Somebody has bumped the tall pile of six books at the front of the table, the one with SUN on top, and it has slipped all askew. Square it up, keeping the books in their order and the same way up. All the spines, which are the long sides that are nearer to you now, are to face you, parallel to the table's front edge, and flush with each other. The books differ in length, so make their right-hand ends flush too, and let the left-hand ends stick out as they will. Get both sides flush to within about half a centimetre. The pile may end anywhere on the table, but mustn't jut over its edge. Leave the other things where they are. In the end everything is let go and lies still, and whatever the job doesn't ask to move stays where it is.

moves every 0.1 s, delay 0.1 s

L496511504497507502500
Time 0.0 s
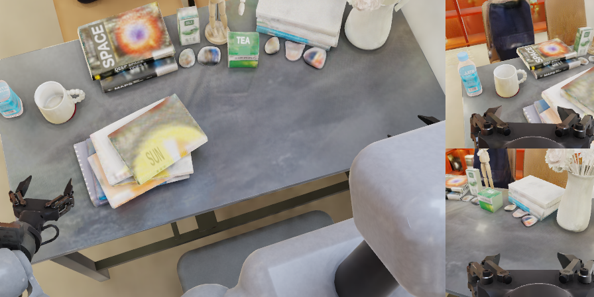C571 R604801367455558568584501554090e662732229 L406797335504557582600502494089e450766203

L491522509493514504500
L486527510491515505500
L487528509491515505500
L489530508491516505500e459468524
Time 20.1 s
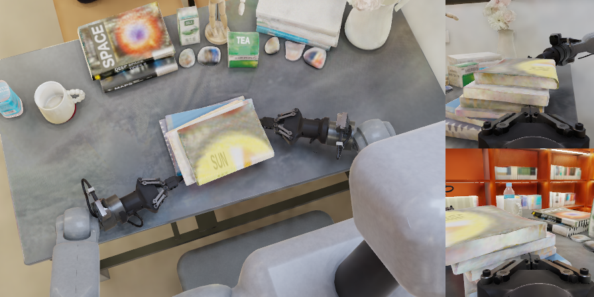C571 R518834382404518520520500598000e621796282 L478833346584517551552500415000e433768237

R508504496499500496500 L481504523498500504500
R506504491499499495500 L482502532498500504500
R506504491499499495500 L482505529497500504500e504509528
R505507491499498494500 L483508529496500506500e503507528
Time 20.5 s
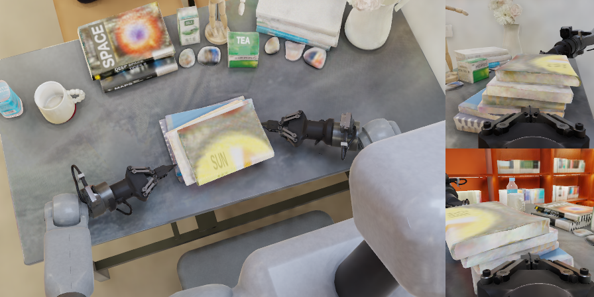C571 R521835380405523519519500598000e624795281 L471834355584523550551500414000e432769244

R505512491499498492500 L484511529496499507500
R498509492500499495500 L495508519498500504500
R491505492 L506507508
R488503493 L511506503
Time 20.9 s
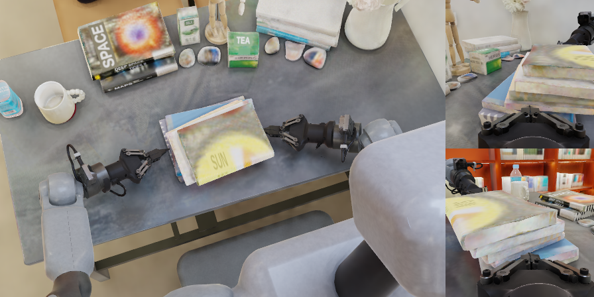C571 R522838377406531517518500598000e626794280 L468836364581530550552500414000e434771253

R489500494 L510503503
R497500493 L509501503
R501500488e497500490 L511500504
R504500484e500499486 L514500505
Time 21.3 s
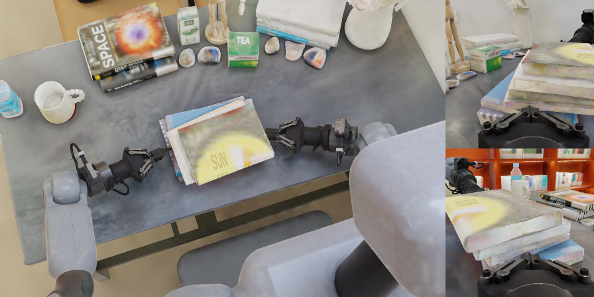C571 R521838375407531518518499598000e625794277 L469838366581531550553500415000e434772253

R505500482 L516500506
R506500480 L517500506
R506500480 L518500506
R502500486 L516500503
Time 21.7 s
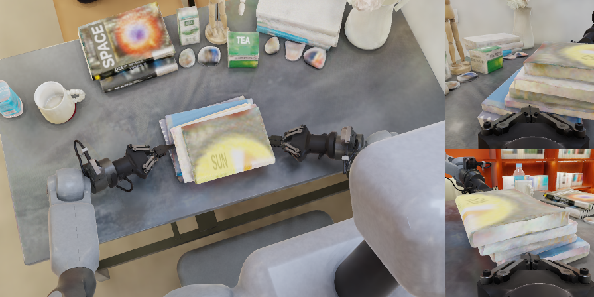C571 R524838369407531518519499598000e627793272 L471837369580532551553500415000e435773254

R501500488 L515501502
R501500487 L516501503
R500500490 L515501502
R498500494 L513500500
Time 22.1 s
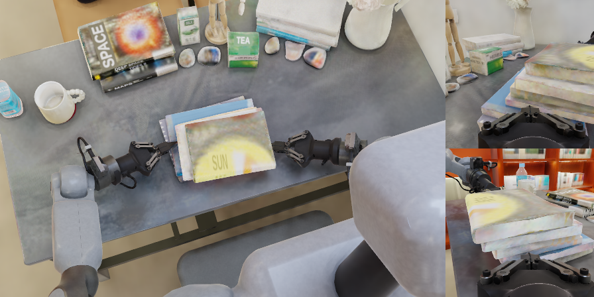C571 R525838367407531518518499598000e628792269 L472837370580531551553500415000e435773255

R497500495 L512501498
R500499496 L509500498
R503499497 L506500497
R505499499 L504499497
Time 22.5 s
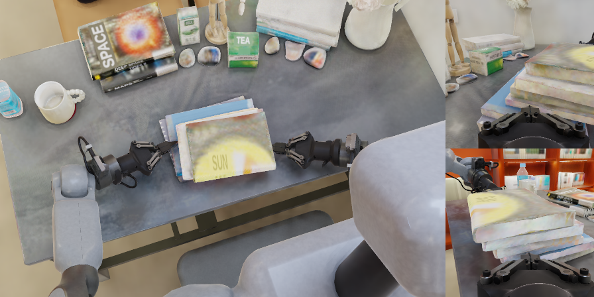C571 R526838365406531517518500598000e629792269 L473837370581531550553500415000e435773256

R506499501 L501500497
R507499503 L498500498
R507499503 L496500498
R506500503 L496500499
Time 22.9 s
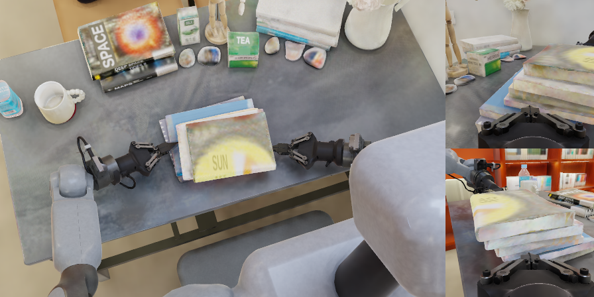C571 R528837365406530516517500599000e630792269 L472837369582530549552500414000e435773256

R504500502 L498501499
R502501502
R501501502
R501500502
R501500502
R501501502
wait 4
R498501513 L494500494
R495502525 L488500489
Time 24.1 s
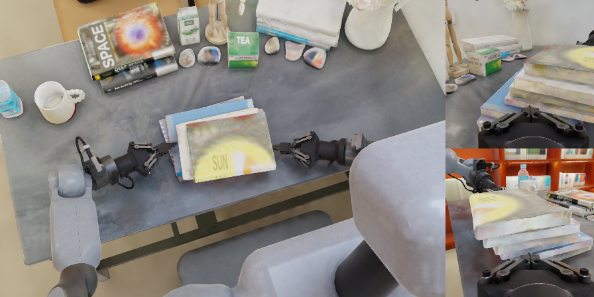C571 R529838367406531517518500598000e629792271 L471837368582530549551500414000e435772255

R492502531 L484501486499499501500
R491502530 L485501487
R492506528 L493507489500499500500
R492510526 L499514492
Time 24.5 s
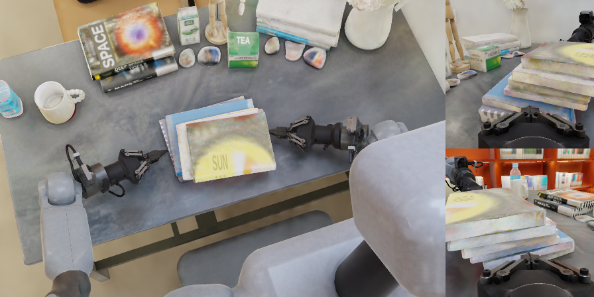C571 R527839378406531517518500598000e627794280 L466837364581531549552500415000e433771253

R490509514 L507513496
R488505502 L511507501
R487502495 L513502503
R487500495 L513500503
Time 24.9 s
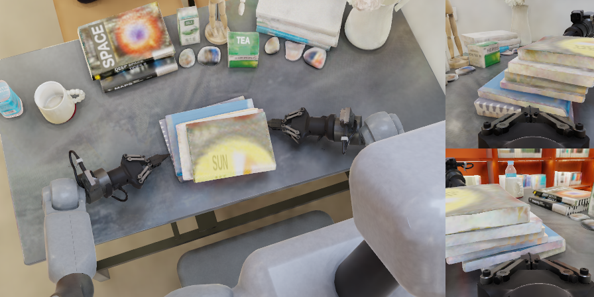C571 R524842383406531517518500598000e623795286 L468841363581531550553500415000e434772252

R490499497 L510500497
R492498496 L509500492
R492498494 L511500488
R491498493e492502497 L512500486
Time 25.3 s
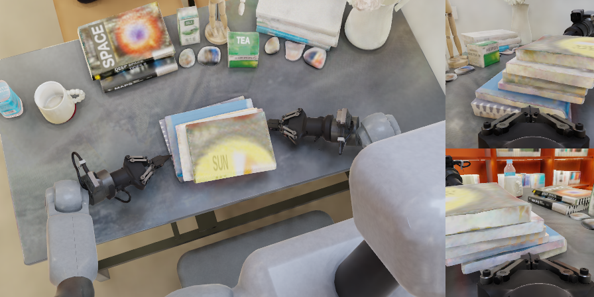C571 R522843384407531518519500598000e622796285 L469841361580532551554500416000e434772250

R491498493e492502497 L513500484
R491497492 L513500484
R491498491 L513500486
R491498491 L513500488
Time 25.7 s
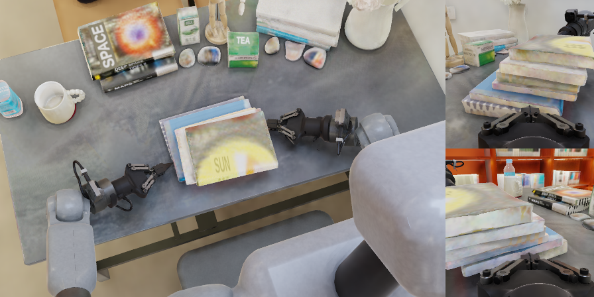C571 R522843384407532518519499598000e621796285 L470841356580532551554500416000e433770245

R492498491 L511499492
R493498491 L510499496
R496498493 L506499497
R499497494 L503498496
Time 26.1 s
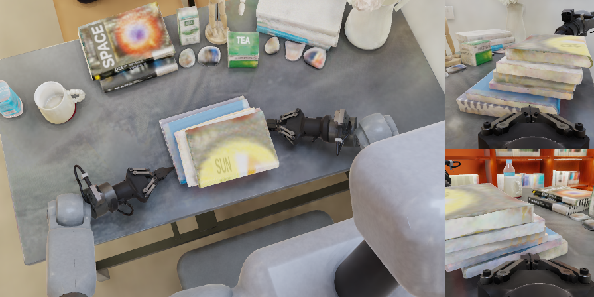C571 R521843384407531518519499598000e621796285 L471841354580532551554500416000e433770242

R501497495 L500498496
R503498497 L498499496
R504498500 L495500497
R506499501 L494499497
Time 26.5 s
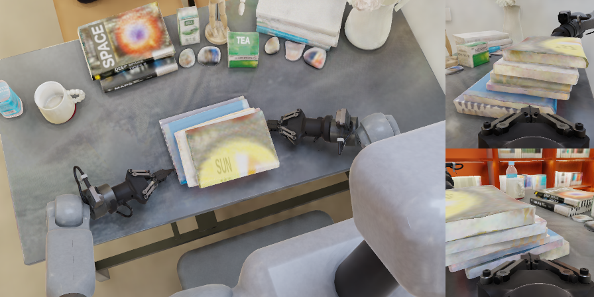C571 R522842383406531517518500598000e621796285 L471841352581531550552500415000e433769242

R505500501 L494499498
R503500500 L496499499
L499500500
hold
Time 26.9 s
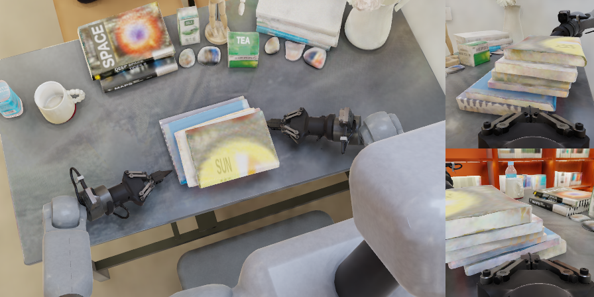C571 R524842384406531517518500598000e622796284 L469841351581531550552500415000e432769242

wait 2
R503496491
R506491482
R508491477
R509491477
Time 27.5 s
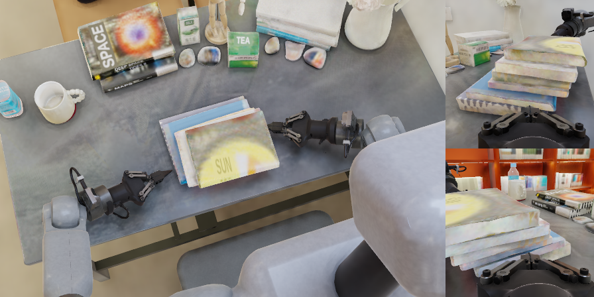C571 R525839379406530517517500598000e624795281 L469841351581531550552500415000e432769242

R509490478
R508490479
R498495484
R489499490e502499496
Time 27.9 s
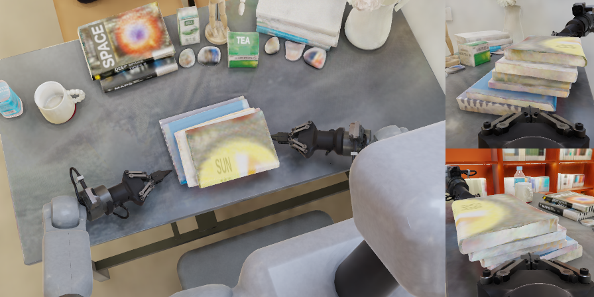C571 R527835371406531517517500598000e628793273 L469840352581531550552500415000e432769241

R490500494e501500500 L500501495500495500500
R496500496 L499502489501491499500
R506499499 L501505482500491499500
R514498502 L502504485500491500500
